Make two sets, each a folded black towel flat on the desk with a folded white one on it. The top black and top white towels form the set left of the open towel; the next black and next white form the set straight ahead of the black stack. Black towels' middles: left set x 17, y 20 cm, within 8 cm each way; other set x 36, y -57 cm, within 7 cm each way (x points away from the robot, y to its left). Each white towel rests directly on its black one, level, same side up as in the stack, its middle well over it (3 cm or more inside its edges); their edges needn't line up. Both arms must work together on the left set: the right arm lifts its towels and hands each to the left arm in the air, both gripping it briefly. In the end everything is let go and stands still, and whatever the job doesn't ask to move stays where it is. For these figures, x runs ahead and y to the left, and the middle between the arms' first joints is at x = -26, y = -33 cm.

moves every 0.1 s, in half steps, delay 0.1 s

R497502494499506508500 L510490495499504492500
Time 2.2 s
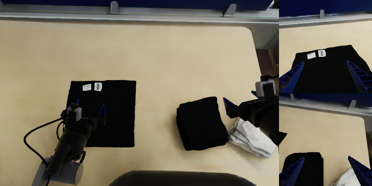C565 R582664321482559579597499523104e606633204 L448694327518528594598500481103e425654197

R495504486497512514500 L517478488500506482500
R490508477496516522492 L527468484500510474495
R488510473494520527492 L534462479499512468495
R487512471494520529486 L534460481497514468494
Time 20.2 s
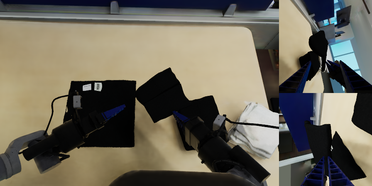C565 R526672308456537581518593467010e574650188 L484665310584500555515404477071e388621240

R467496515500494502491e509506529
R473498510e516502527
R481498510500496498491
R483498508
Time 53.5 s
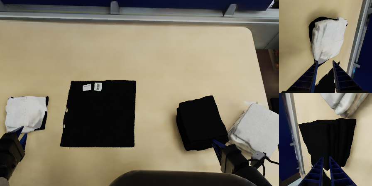C565 R566695286484562577513579440016e609618181 L379706301489558581492419557037e398633187

L501440486518500504500
L501464492510502503500
L502490498
hold
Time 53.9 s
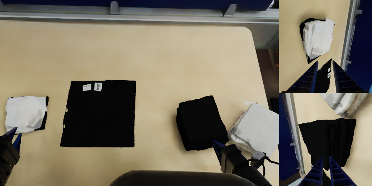C565 R566695286484562577513579440016e609618181 L379697298488550586494413550037e396627181

hold
hold
R498500504
R499502510
R499504510
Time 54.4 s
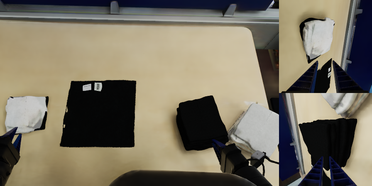C565 R566695287484561577513579440016e609619182 L379697298488550586494414550037e396627181

R499504510
R497504510
R497504510
R499504508
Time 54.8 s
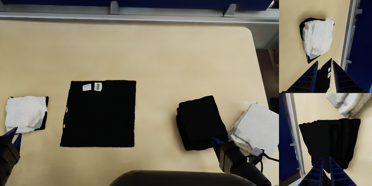C565 R566696289484561577513579440016e609620184 L379697298488550586494413550037e396627181

R499506510
R499506510
R499506508
R499508508
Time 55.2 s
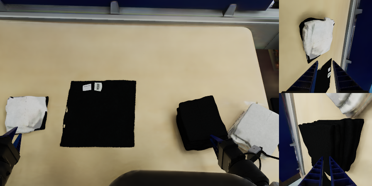C565 R565697291484561577513579440016e609622186 L379697298488550586494413550037e396627181

R499508508
R498510504
R498512502
R500508502
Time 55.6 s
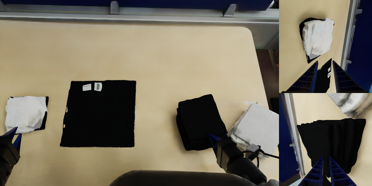C565 R565699293484562577513579440016e609623187 L379697298488550586494413550037e396627181

R500506502
R502508500
R502510498
R500500500
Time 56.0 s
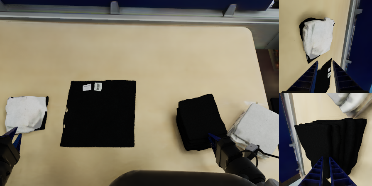C565 R565700293484561578513579440016e608624188 L379697298488550586494413550037e396627181

R500500500
hold
hold
hold
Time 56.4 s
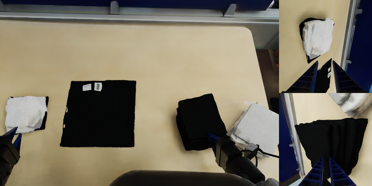C565 R564699294484561577513579440016e608624188 L379697298488550586494413550037e396627181

hold
hold
hold
hold
